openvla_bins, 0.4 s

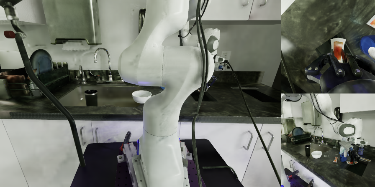R 390 -26 890, 1 93 36, -79 -21 58, 32. Camera 359, 0 -93 -36

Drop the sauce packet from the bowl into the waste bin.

137 126 137 128 124 127 1
